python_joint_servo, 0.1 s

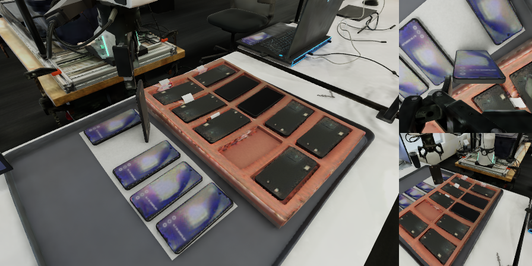R joints -54 0 26 -138 1 138 -76, 427 -228 187, -2 1 -100, -75 67 2, 88. Camera 858 -480 466, -47 54 -69, 74 67 2
arm.servo_j([-0.949, 0.007, 0.455, -2.411, 0.014, 2.405, -1.328])
arm.gripper.move(0.088)

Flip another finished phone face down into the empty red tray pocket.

arm.servo_j([-0.866, 0.091, 0.515, -2.283, -0.340, 2.247, -0.924])
